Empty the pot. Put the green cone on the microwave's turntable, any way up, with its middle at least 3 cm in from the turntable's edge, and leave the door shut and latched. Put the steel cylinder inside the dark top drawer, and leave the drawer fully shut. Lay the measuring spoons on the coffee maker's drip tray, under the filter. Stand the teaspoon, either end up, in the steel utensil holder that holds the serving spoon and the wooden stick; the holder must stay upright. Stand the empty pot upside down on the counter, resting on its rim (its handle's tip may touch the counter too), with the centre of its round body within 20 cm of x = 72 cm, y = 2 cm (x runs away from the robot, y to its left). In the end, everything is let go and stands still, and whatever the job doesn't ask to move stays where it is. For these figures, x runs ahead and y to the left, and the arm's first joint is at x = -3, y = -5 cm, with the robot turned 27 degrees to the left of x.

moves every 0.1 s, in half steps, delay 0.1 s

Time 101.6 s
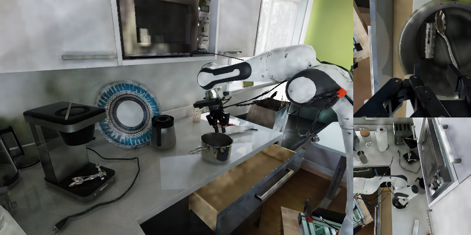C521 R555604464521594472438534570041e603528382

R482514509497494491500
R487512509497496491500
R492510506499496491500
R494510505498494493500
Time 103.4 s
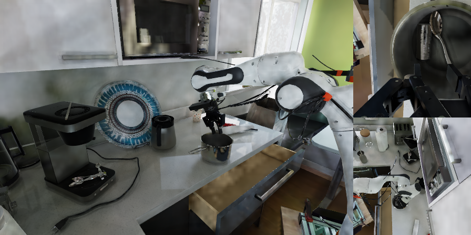C521 R553606465526592472438538569041e599532385

hold
hold
hold
hold
R508528488
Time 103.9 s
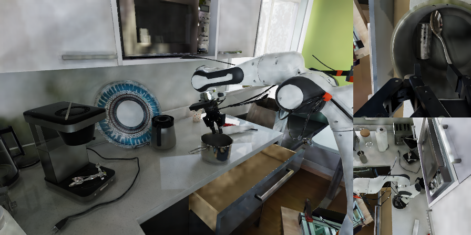C521 R553606465526592472438538569041e600532385

R515554478502498501500
R518560476
R522570471
R527574468
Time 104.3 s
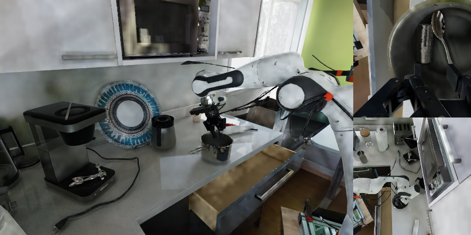C521 R555614463526592471438539568041e600531385

R523558472
R523558472
R521552473
R518548474
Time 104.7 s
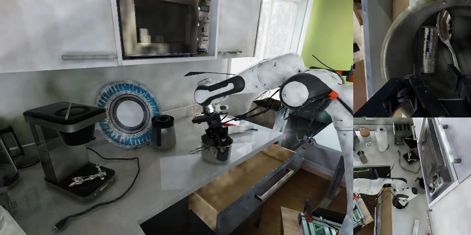C521 R558624460526592470438540568041e601530383

R514534481
R514528483
R510524486
R510522488
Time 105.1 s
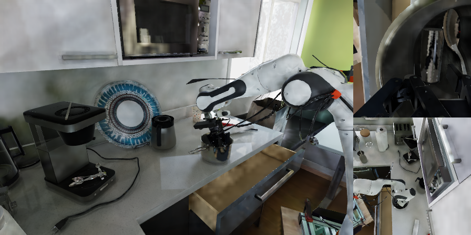C521 R560630458526592470438540568041e602529382

R507518490
R507516492
R505514491
R505514491
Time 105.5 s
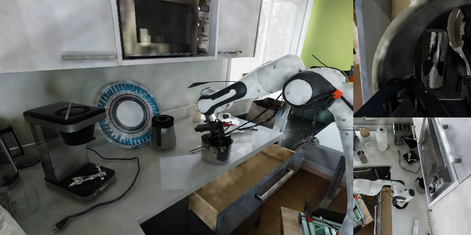C521 R561633457526592470438540568041e602528382

R505516491
R504512493
R504508493
R504504493
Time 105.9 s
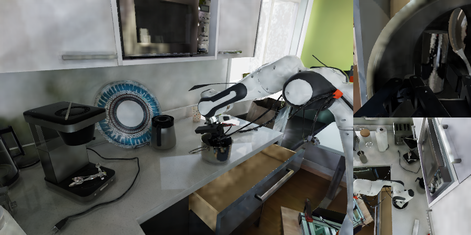C521 R561635456526592471438539568041e602528382

R504500495
R504500495
R504500495
R504500495
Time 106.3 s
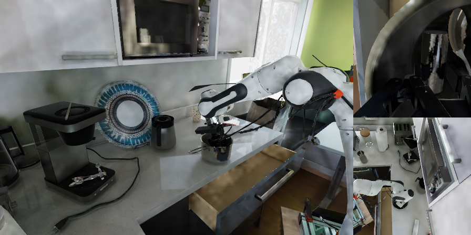C521 R561635456525592472437538568041e602528381

R504498495
R503500497
hold
hold
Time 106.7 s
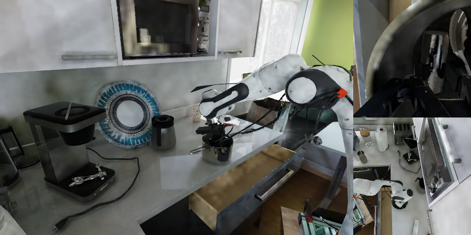C521 R561635455525593473437537568041e603527380

hold
hold
hold
R499500502501500498460
R499500502501500498460
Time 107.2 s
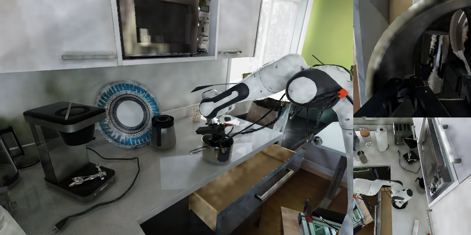C521 R562635456526593473437537568038e603527380

R497500501501500498461
R496500501500502500467
R496500501500502500467
R496500501500502500467
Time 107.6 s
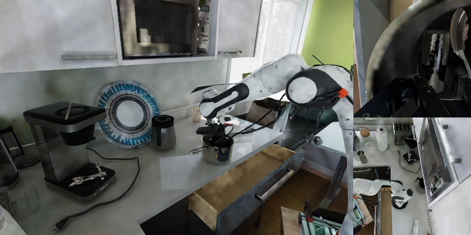C521 R562635456526593473437537568033e603527380

hold
hold
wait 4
R492484506
R488470511
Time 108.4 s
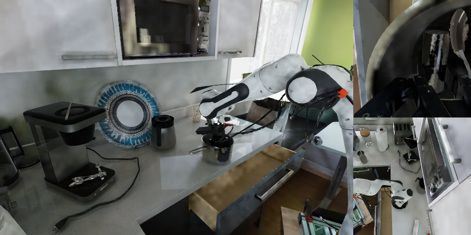C521 R562635456526593473438537569033e603527380

R485450516
R481436519
R476416524
R473402527
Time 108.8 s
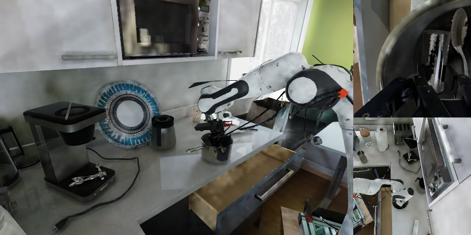C521 R559627458526593474437537569033e603527380

R476388524
R481382519499500502490
R490382514
R496380507501500504490
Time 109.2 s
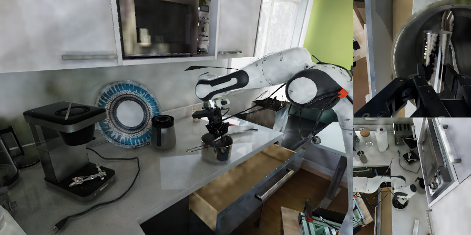C521 R556611461525593475438536570033e603526379

R500414500
R501446496
R502476492
R504494493
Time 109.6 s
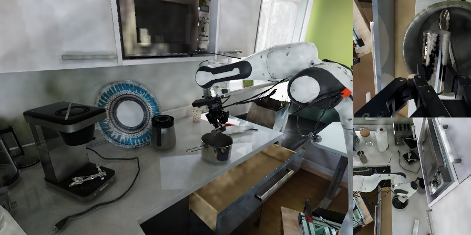C521 R555600462524594477438533571033e603526378

R504498493
R504498493
R502498494
hold
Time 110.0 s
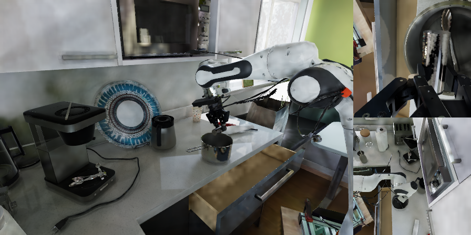C521 R556600461525594476438535571033e603525378

hold
hold
hold
hold
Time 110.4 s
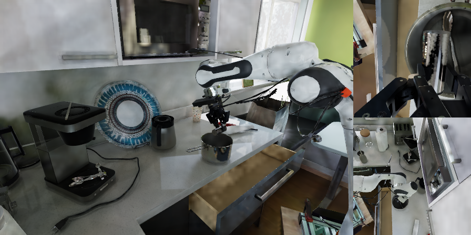C521 R556600461524594475437535569033e603525378

hold
hold
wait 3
R522500496501484504490
R544498493501468509490
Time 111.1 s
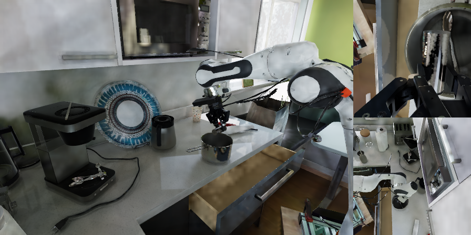C521 R556600461524594475436535568033e604525378

R564498489503456511490
R580496485505450512490
R588496481507446513490
R591496478507444513490
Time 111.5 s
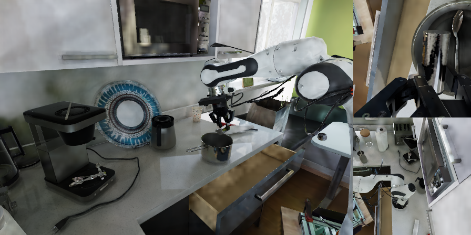C521 R564598461522595478420531551033e608521373

R591500476509444513490
R590502473509444513490
R590502473509444513490
R590504473509442511490
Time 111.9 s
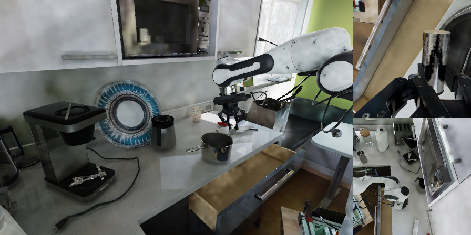C521 R575597459519597484407523528033e616515365

R585510476509442511490
R581520475509442511490
R572536476509444511490
R567550479509444511490
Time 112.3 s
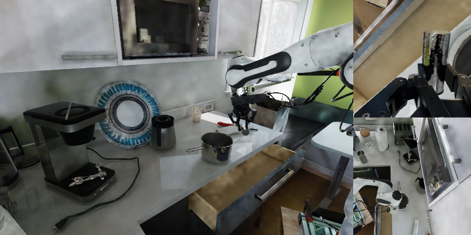C521 R585598457515598489401515502033e623511356

R558570480509442511490
R550584480509442511490
R544596480509444513490
R538600478509446513490
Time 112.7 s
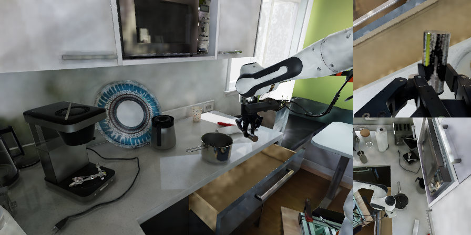C521 R593609456511599494404509474033e626510352

R527574481507460511490
R523572480507460513490
R522572482506456514490
R517558484507464513490
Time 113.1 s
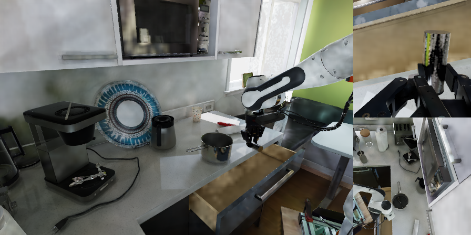C521 R597621455506600496411504454033e628510352

R517568484507468511490
R514578488505470510490
R509568490506476508490
R508580494505482506490
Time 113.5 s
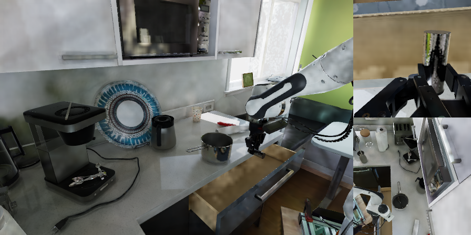C521 R600630453502600497419500442033e628510353

R505590497505488504490
R501584498506492502490
R500592500504494501490
R498596499504496501490
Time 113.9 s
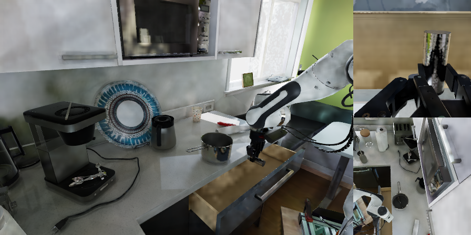C521 R601641453501600497421499439033e625512358

R497586501
R498592499
R496596499
R494588498
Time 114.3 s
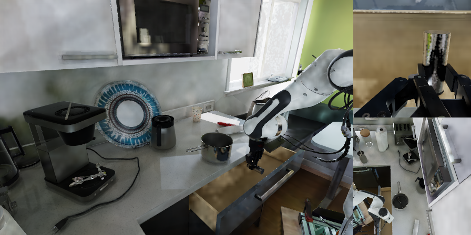C521 R601654453500600497421499439033e621515366

R492592498
R492588498
R490582497
R492562498
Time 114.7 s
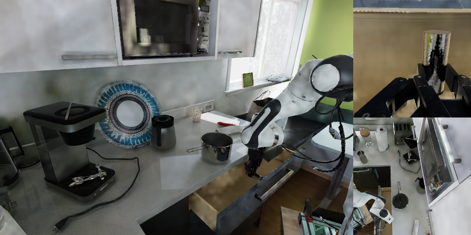C521 R601666453501600497421499438033e617518373

R492552500
R491544501
R492538504506498502490
R492532504
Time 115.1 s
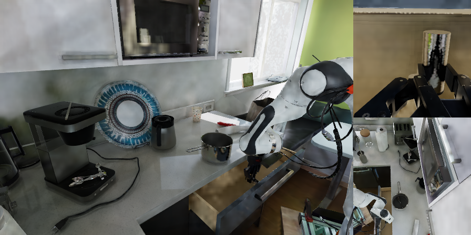C521 R601672452501600498421499438033e614521378

R492528504
R492526504
R491526503
R492526504
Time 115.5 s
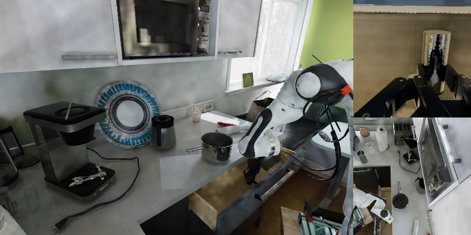C521 R601675452502600498421500438033e612523380

R491528503
R493522502
R491516501
R491510501
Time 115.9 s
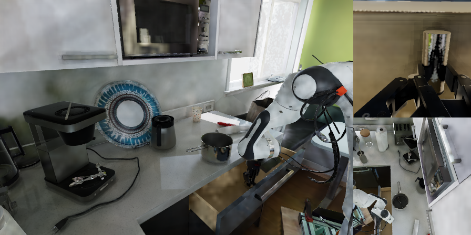C521 R602678452502600498421500438033e612524382

R491506501
R491506501
R491506501
R494506498
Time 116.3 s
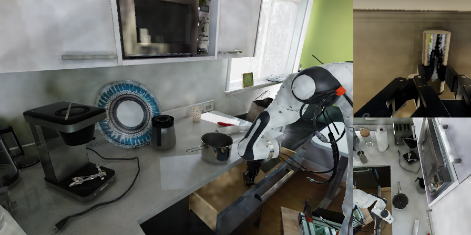C521 R601678453501600499422500438033e612525382

R497504497
R499502496
R502500494
R502498494
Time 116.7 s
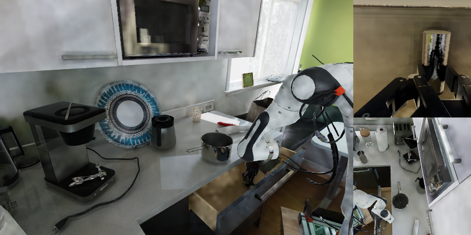C521 R600679453501600500422500438033e612525383

R501498496
R501496498
hold
R500496500
R500496500
R500496500
R500496500
R500496500500500500514
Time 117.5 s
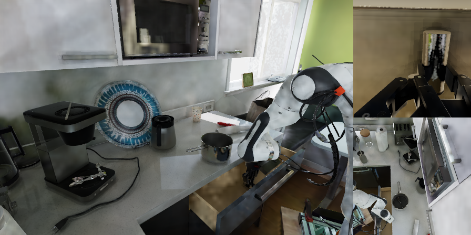C521 R600680453501600500422500438033e612525383

R500496500500500500513
R501496498500500500513
R501498498500500500507
hold
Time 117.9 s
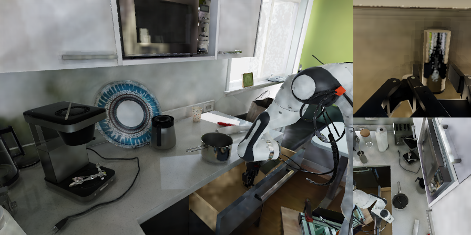C521 R600679453500600500422500438046e612525383

hold
hold
hold
hold
hold
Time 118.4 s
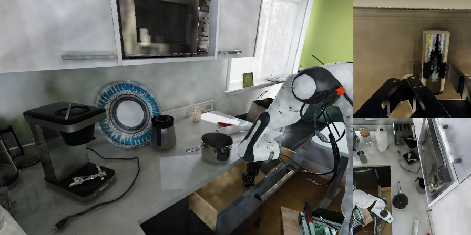C521 R600679453500600500422500438046e612524382

hold
R500468500
R500436500
R508394494
R515362484
R525346474
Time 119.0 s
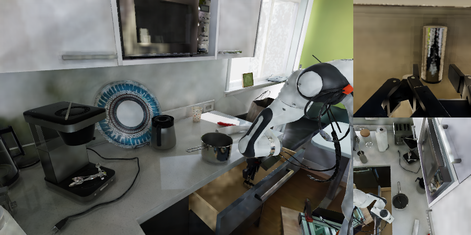C521 R601669454499600501423500437046e616520375

R530344465
R544368447499504497493
R556392434501504498493
R567434420501504498483
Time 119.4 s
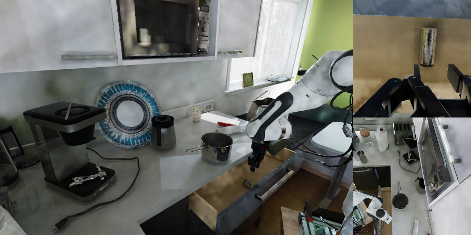C521 R605648450498600501423499436038e625512359

R572464416501504498488
R574484416503504499490
R575494419503504499486
R574496423504502499487
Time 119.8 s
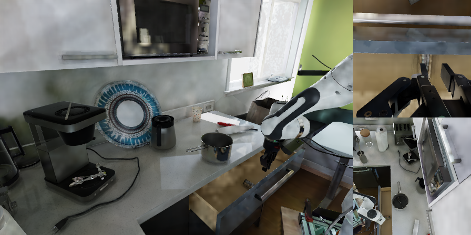C521 R615645438497600500422498437024e634509345

R575496427506502500489
R556494448506500500500
R555500450508500500487
R557508451508498500487
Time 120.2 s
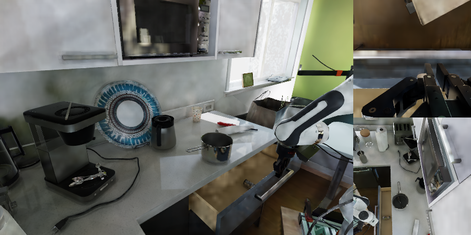C521 R624645428496600501422498438010e640509335

R556512455508498500490
R547536464506498500500
R537558476506500500500
R526552489
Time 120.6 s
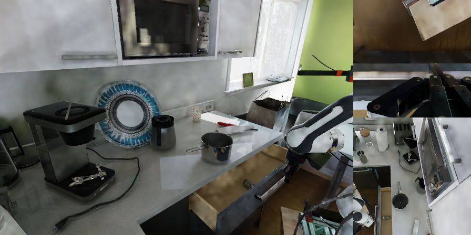C521 R629649421494600504422498438000e642510331

R519568500
R515582513
R509584518
R502578528498498493500
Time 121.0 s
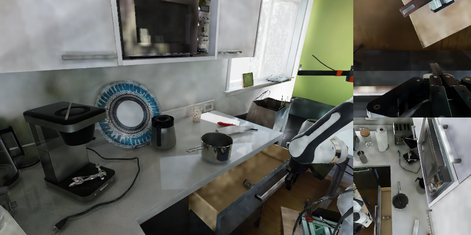C521 R630658419493600506422498438000e640509338

R498566539498498493500
R496544547500498494500
R498528554500498492500
R500516552502500492500
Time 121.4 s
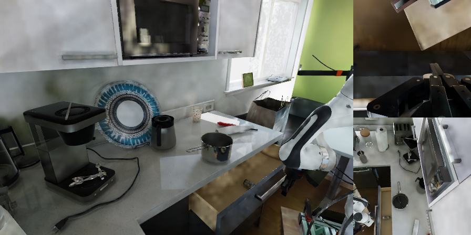C521 R627665421493600505422497437000e635510350

R499510550502500494500
R498508547
R497506545
R491506550503500497500
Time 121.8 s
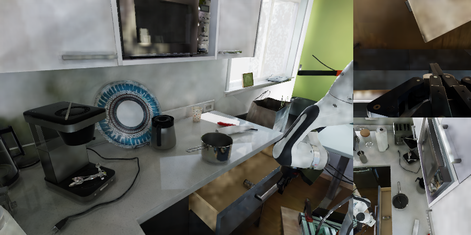C521 R625665425493600506422498437000e632510355

R485508554505500497500
R473508567506500500500
R459508584508498500500
R446506600512498502500
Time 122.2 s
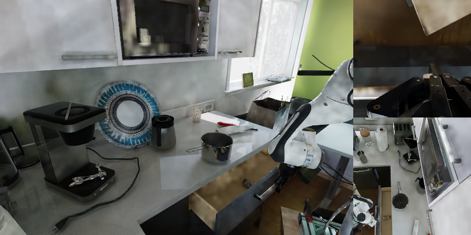C521 R623666428490599507421497438000e628511358

R435506614512498502500
R432506619514498502500
R429506622514498502500
R429506622514498502500
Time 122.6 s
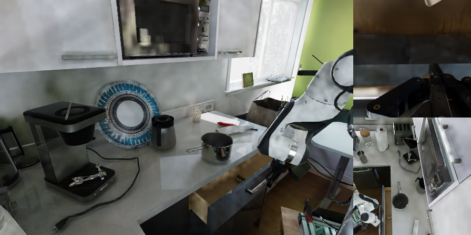C521 R615666438487598512422497438000e622514363

R429506620513498504500
R432506617513500504500
R439508609513500504500
R450508593511500504500
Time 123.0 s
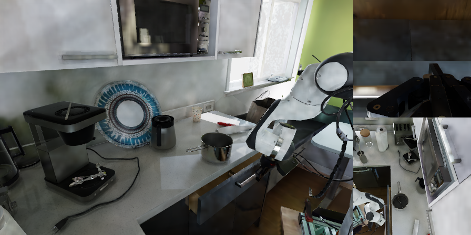C521 R606666450484597517422498438000e616517369

R460508582510500503500
R469508572508500500500
R474508565
R477508562
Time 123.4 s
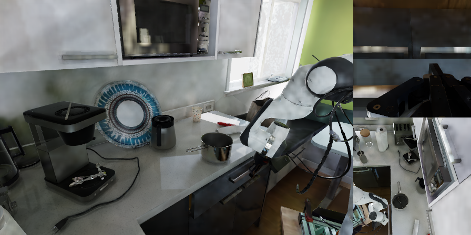C521 R601666456483597520422499437000e613519372

R476508557
R477506556504502501500
R475506553
R476506551
